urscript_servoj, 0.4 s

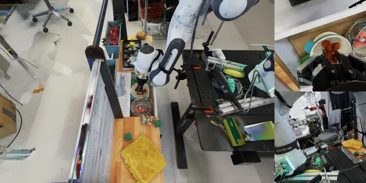R joints -14 73 5 -94 -4 170 6, 599 -76 -46, 8 6 -99, 25 97 8, 36. Camera 589 478 815, 3 -54 -84, -100 -5 0
servoj([-0.2481, 1.2715, 0.0859, -1.6344, -0.0755, 2.9722, 0.1002])
rq_move(152)

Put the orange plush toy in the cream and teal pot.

servoj([-0.2459, 1.2837, 0.0910, -1.6206, -0.0758, 2.9737, 0.1006])
rq_move(255)
